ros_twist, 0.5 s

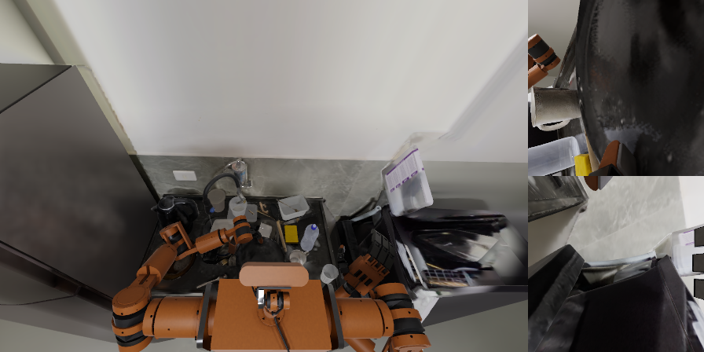R 325 -433 265, 79 -2 -61, -1 100 -3, 114, tips -129 -30 147, -227 -162 111, -204 -195 108, -175 -220 96. L 395 23 128, -28 -96 -5, -67 23 -71, 19, tips -131 66 123, -123 94 116, -97 118 115, -71 140 105. Camera -120 35 1258, 68 -2 -74, 0 -100 3

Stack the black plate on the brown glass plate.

right_twist: {linear: {x: 0.000, y: 0.000, z: 0.000}, angular: {x: 0.00, y: 0.00, z: 0.00}}
right_gripper: {position: 0.114}
right_thumb: {thumb_x: 0.000, thumb_y: 0.000, thumb_z: 0.000}
right_index: {index_x: 0.000, index_y: 0.000, index_z: 0.000}
right_middle: {middle_x: 0.000, middle_y: 0.000, middle_z: 0.000}
right_ring: {ring_x: 0.000, ring_y: 0.000, ring_z: 0.000}
left_twist: {linear: {x: -0.004, y: -0.004, z: 0.025}, angular: {x: -0.17, y: 0.02, z: 0.00}}
left_gripper: {position: 0.019}
left_thumb: {thumb_x: 0.000, thumb_y: 0.000, thumb_z: 0.000}
left_index: {index_x: -0.002, index_y: 0.002, index_z: -0.001}
left_middle: {middle_x: -0.002, middle_y: 0.002, middle_z: -0.001}
left_ring: {ring_x: 0.000, ring_y: 0.000, ring_z: 0.000}
